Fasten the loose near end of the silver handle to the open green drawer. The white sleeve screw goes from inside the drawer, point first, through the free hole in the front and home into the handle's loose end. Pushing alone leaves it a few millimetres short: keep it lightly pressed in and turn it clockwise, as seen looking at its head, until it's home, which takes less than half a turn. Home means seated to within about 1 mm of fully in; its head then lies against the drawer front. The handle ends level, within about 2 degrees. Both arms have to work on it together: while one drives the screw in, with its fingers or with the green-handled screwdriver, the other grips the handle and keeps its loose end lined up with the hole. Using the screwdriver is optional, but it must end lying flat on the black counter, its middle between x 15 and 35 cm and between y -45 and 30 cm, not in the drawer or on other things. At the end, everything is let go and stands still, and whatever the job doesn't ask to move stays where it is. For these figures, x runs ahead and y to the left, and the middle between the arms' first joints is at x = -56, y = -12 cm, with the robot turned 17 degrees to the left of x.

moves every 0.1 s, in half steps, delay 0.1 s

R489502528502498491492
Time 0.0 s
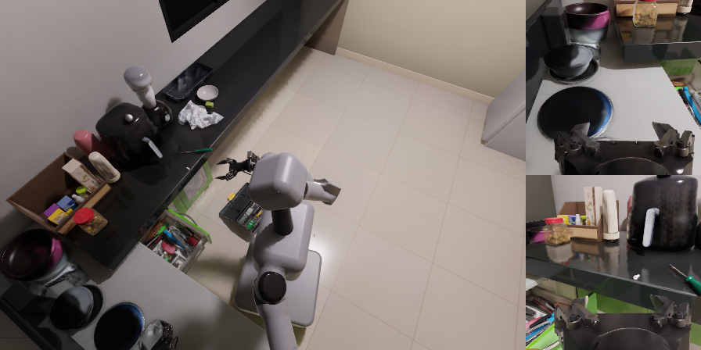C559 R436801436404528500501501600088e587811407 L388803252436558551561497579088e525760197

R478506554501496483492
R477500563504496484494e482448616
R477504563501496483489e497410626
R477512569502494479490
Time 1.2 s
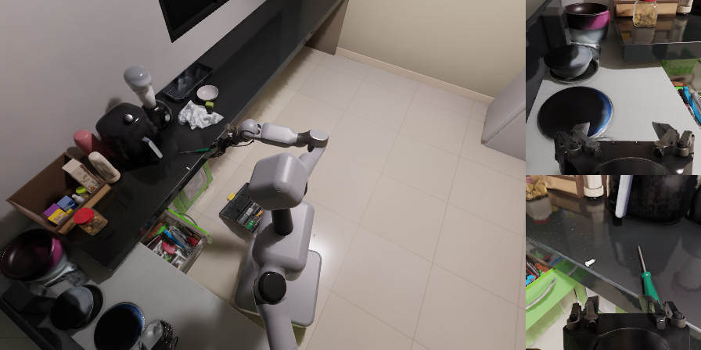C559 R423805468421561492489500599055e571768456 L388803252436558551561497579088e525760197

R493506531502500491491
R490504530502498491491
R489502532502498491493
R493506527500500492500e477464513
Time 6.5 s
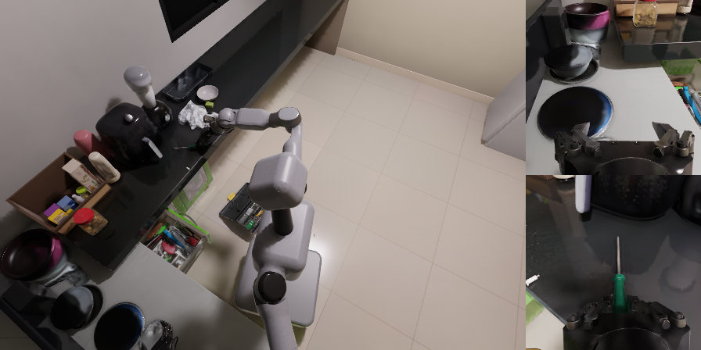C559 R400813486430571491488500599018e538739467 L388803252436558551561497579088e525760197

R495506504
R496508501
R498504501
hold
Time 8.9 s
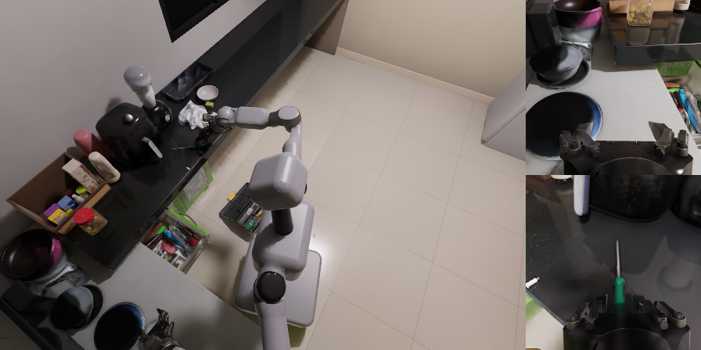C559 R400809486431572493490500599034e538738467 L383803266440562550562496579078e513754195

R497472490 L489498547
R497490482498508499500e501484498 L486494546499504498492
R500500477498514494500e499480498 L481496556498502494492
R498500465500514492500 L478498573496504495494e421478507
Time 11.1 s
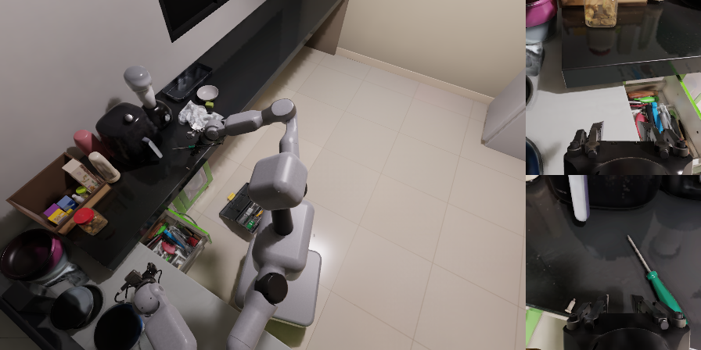C559 R399806468444582513527503596031e529719462 L368802313455574550568491573047e462734207

R496500478499508496500e470448477 L485500540497502497492e462446540
R500502479500514492500 L479502550496502495492
R499502469500514492500 L474498568496504495495
R498500480499508496500 L482500539e467452549
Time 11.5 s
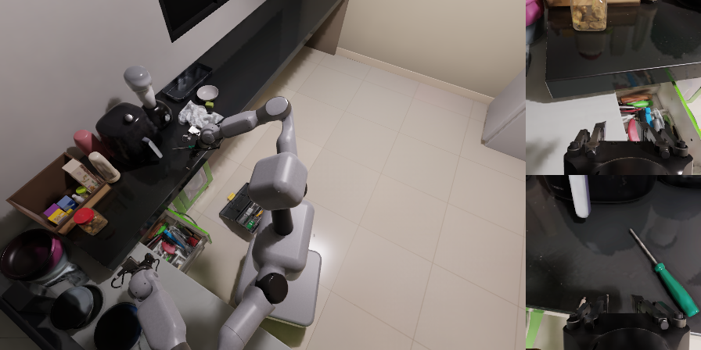C559 R399807463449585517536503593031e522711458 L365801324459576550569490572040e452725217

R498500478499508496495e473468479 L483498541497502497493e470446555
R497502474498514494495e463462473 L479500548494502495493
R497500470500514494500 L474498566494504495494
R499502482499508496500 L482500539e475460557
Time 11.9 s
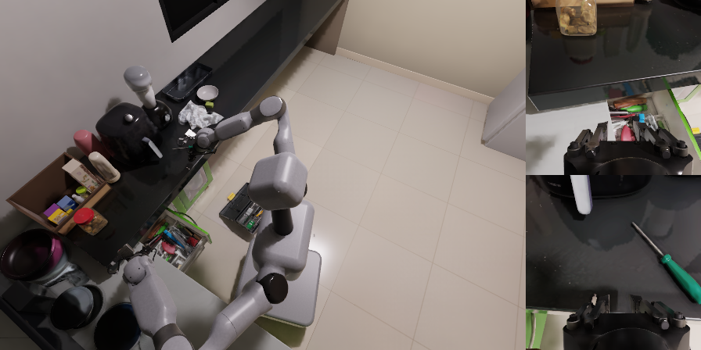C559 R399807459454587520544503590027e516705454 L362801334462578549570489571034e444716229

R498500478499508496500 L483498541497502497492e481456562
R498502473498514494500 L477500549496500495493
R493498469498514494500 L476498561497502497495
R494500481499508496500e483516505 L484500538e485470563
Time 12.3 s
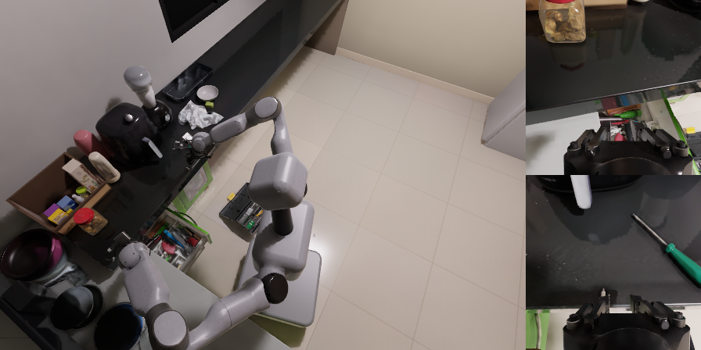C559 R399808454460589523552502585027e511703451 L358801345465580549570488570027e438710242

R494498487501506498500e490526515 L487500533497502497492e493464560
R497502484497508497500 L485500525495502497492
R494498481498508499500 L485498527498502499495
R495498489499506498500 L490500522e497478547
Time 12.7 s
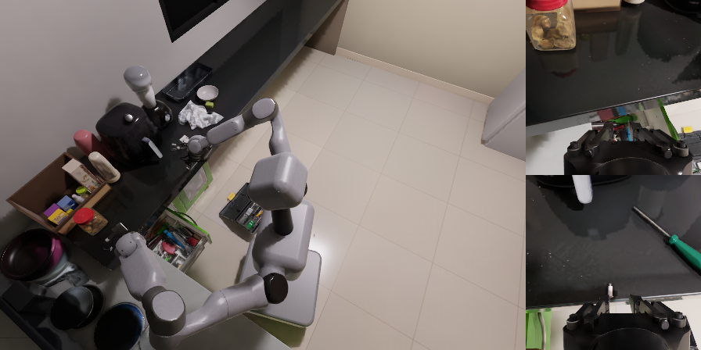C559 R399808450464590525557500582027e508705452 L355801352468582548571487569020e435705253

R497502488498504499500 L492500521499500498500e500472550
R497500490 L489500512
R498498492498504501500e499534517 L490498509
R498500492499504498500e497540518 L495500512499500498500e502482537
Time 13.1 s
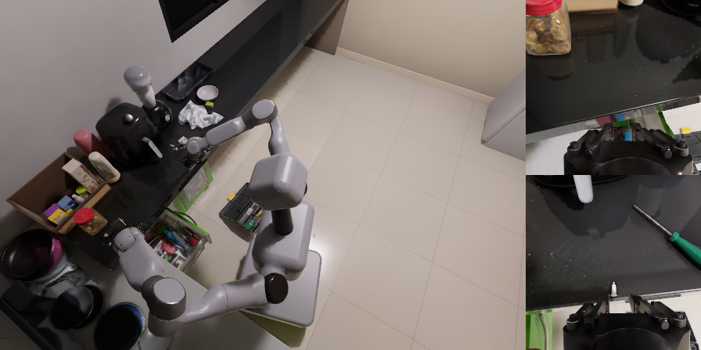C559 R399808449466590526559500580027e507711455 L354801356469582548571487569020e435702261

R497502490498504499500 L496502514e504478543
R496498493 L490500507496502501500
L492498502
Re500514506
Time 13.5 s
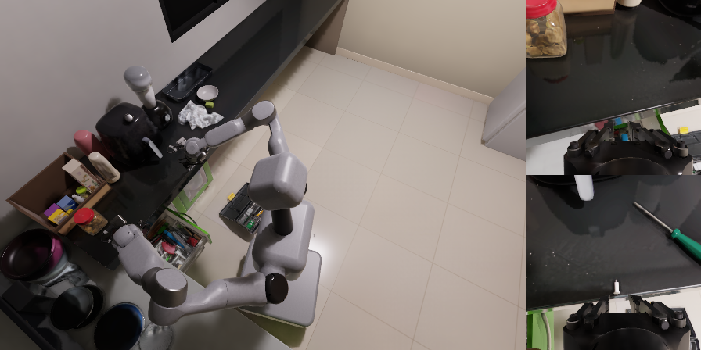C559 R399808447467591526561500579026e506716457 L353800359470582548571486569020e435699266

Re499514504
hold
hold
hold
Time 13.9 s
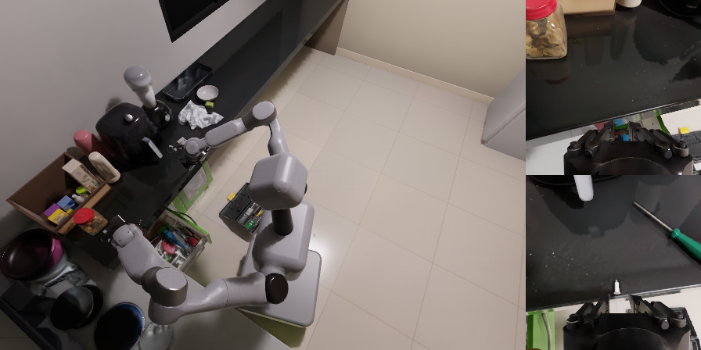C559 R399808447467591525561500579026e506717458 L353800359470583548572486569020e435699267

hold
hold
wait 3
R496506501
R493510504
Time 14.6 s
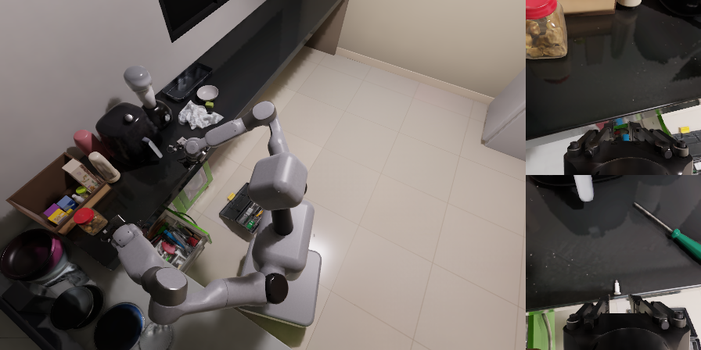C559 R399808447467591525561500579026e506718458 L353800359470583548572487569020e435699267

R493508504
R492508502e492526507
R490510503e490532509
R492512502
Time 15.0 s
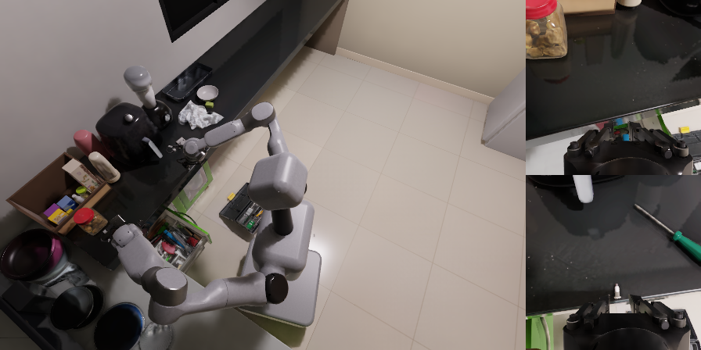C559 R397809448467591526561500579026e505720458 L353800359470583548572487569020e435699267

R491508505
R490508503
R490508501e491524505
R492510500e492530507
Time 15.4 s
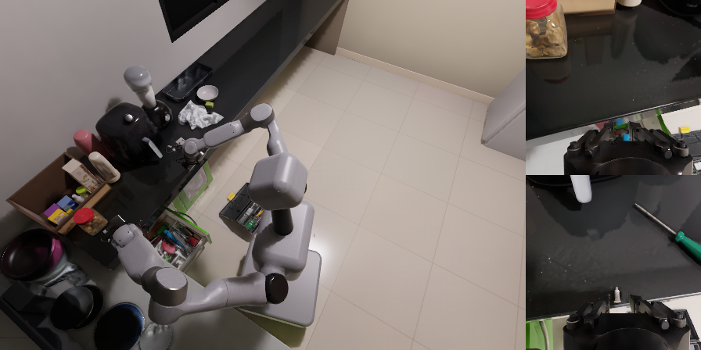C559 R395811449467591526561500579026e504723459 L353800359470583548572487569020e435699267

R496514501
R497512503
R496508501
R498506501
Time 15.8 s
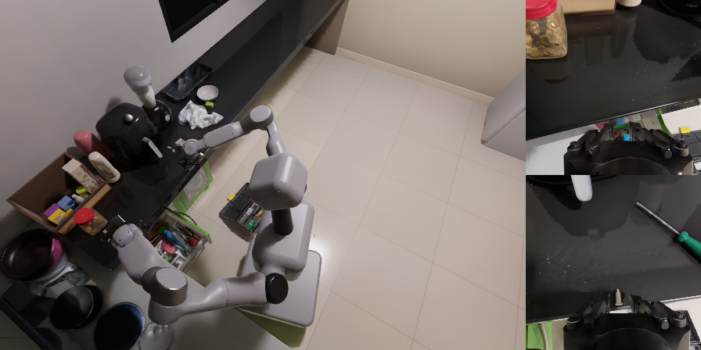C559 R395813450467591526561500579026e503727460 L353800359470583548572487569020e435699267

R499506498e497522505
R499506498e497524505
R501508496
R499506498
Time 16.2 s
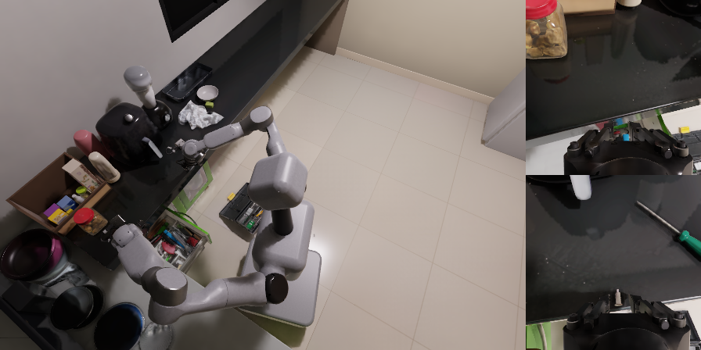C559 R394815450467591526561500579026e503729461 L353801359470583548572487569020e435699267

R499506498
R499506498
R499506498e497516503
R499506498e497518503
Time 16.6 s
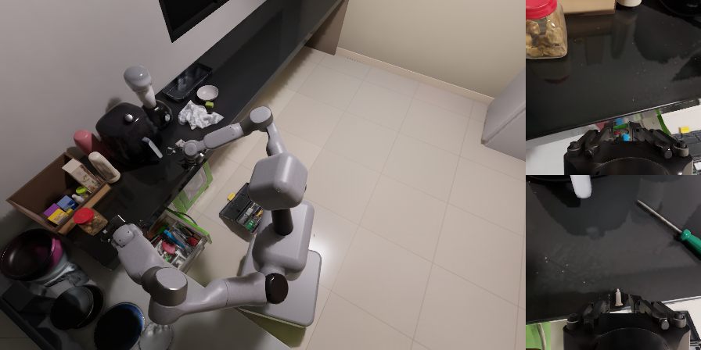C559 R394815450467591526561500579026e503730461 L353801359470583548572487569019e435699267

R501508498
R500500500
hold
hold
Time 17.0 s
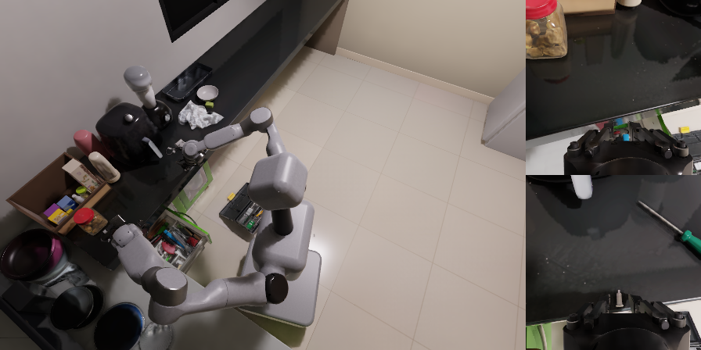C559 R394815450466591526561500579026e503732461 L353801359470583548572487569019e435699267

hold
hold
R499500498500500500474
R499500498502502501474
R499500498502502501484
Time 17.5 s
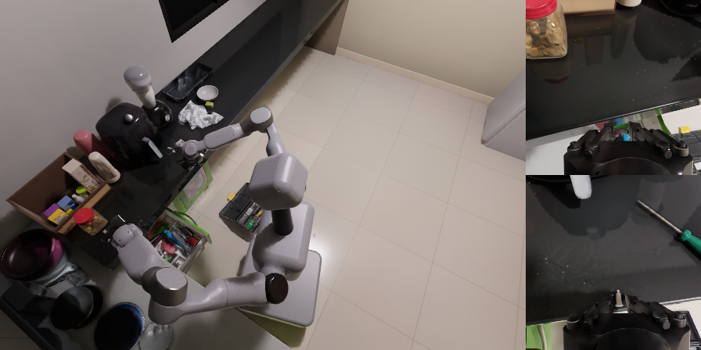C559 R394815450467591526562500579011e503732461 L353801359470583548572487569019e435699267

hold
hold
R500500500500500500495
R492462488
R482422474500502500495
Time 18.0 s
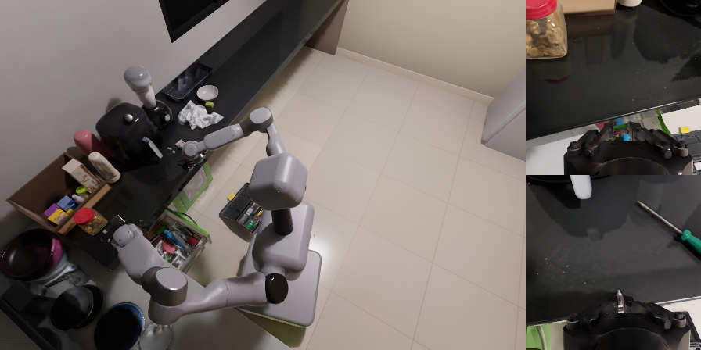C559 R394815450467591526562500579006e502731461 L353801359470583548572487569019e435699267

R460434457501504502495
R452472450501506502495
R455496446500506500495
R453496447501506502495
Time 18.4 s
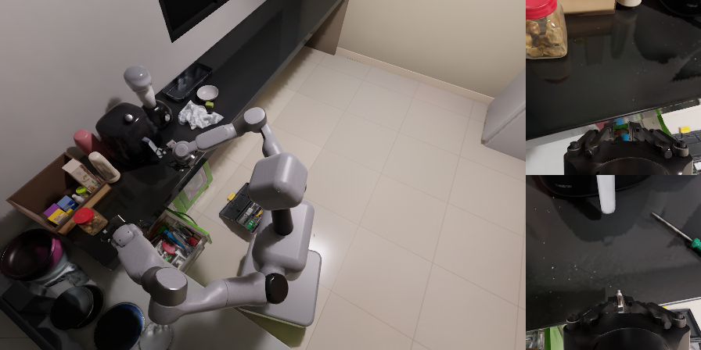C559 R387805441468591527564499577006e493727456 L353801359470583548572487569019e435699267

R453498447501506502495
R455500446498506501495e441526469
R455500446498506501495
R453498445498506501495
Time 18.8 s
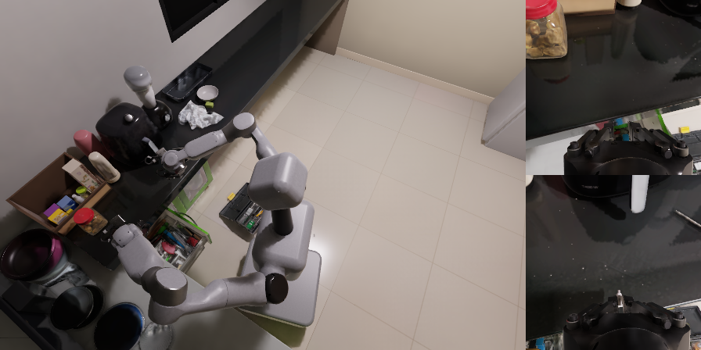C559 R378805429469590529567500574006e481729449 L353801359470583548572487569019e435699267

R452498443500506500495
R453500447500508500495
R453500447498508501495
R457500454498506501495
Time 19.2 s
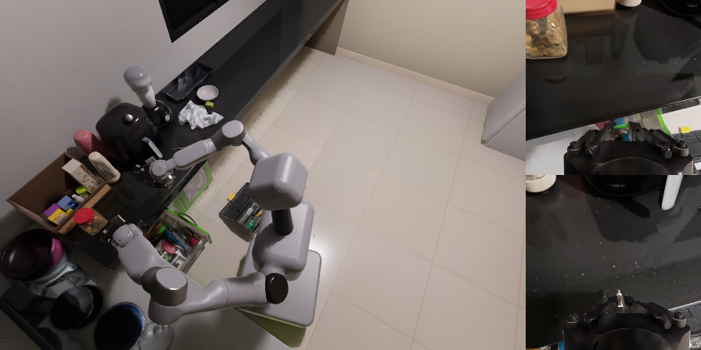C559 R369805418470590530570499572006e470731440 L353801359470583548572487569019e435699267

R473500471
R485514484e481532487
R489526491500504500495e486540494
R492532486
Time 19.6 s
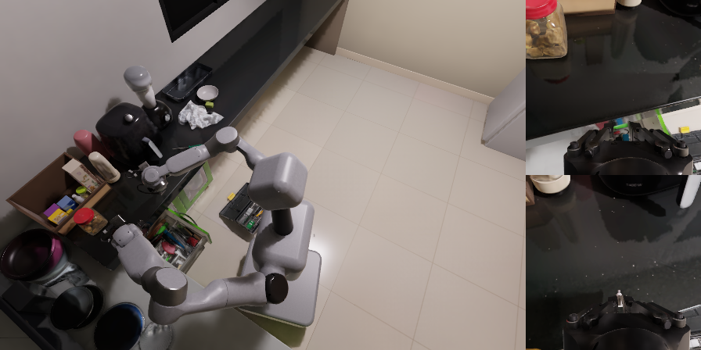C559 R363807412470590531571499570006e464735434 L353801359470583548572487569019e435699267

R492522488
R492514494
R494514495
R494514495498502501495e495526497
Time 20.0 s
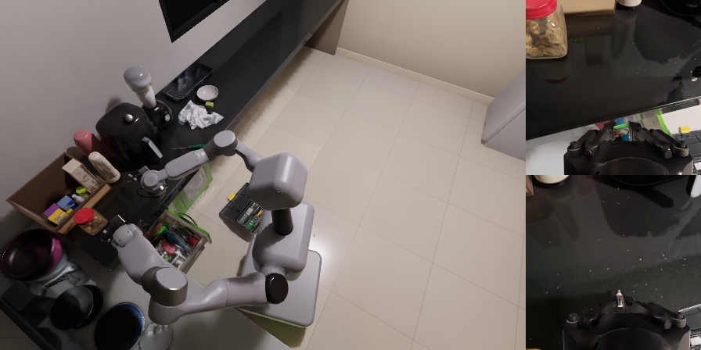C559 R362811410471591531572499570006e462739432 L353801359470583548572487569019e435699267

R496516495e495528497
R498516492
R496510495
R495504497
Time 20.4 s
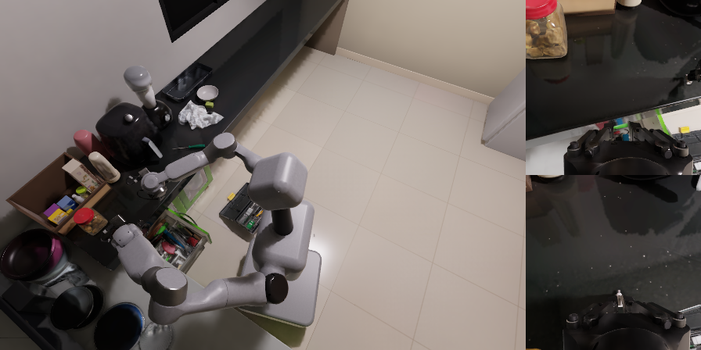C559 R361814409471591531572500569006e461742432 L353801359470583548572487569019e435699267

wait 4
R499500498
R499502498
R500504500
R500506500
